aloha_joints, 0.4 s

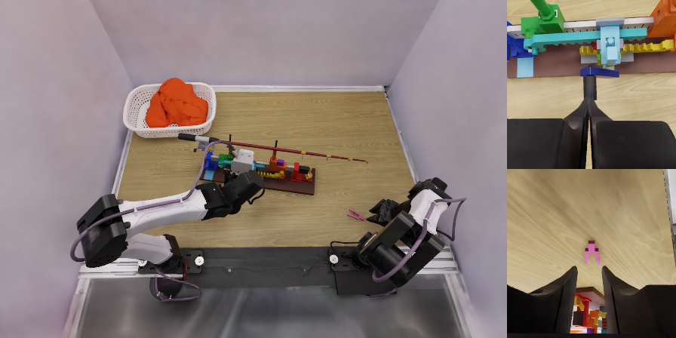R joints -48 62 33 -62 -9 72, 130 -358 52, 10 12 -99, -87 50 -3, 28. L joints -63 73 44 -21 -42 -35, 226 84 122, 81 -12 -58, -19 -98 -5, 0. Camera -183 49 938, 49 -1 -87, -1 -100 1
[-1.094, 1.271, 0.762, -0.370, -0.724, -0.611, 0.00, -0.842, 1.089, 0.582, -1.075, -0.152, 1.253, 0.32]

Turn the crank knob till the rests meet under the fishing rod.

[-1.131, 1.217, 0.689, -0.270, -0.798, -0.629, 0.00, -0.842, 1.089, 0.582, -1.075, -0.152, 1.253, 0.33]
